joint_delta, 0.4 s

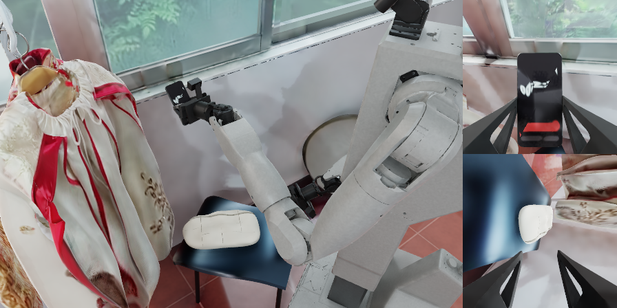R joints 17 -35 41 95 73 -4 -1, 335 -84 170, 69 52 -51, 40 32 86, 60. L joints 20 13 -26 -102 23 37 -14, 715 16 603, 92 -30 -23, -32 -95 -2, 72. Camera 78 891 1301, 35 -67 -66, -89 -46 0

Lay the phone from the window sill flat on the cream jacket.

R500500500500500500500501 L461530502467514545509490
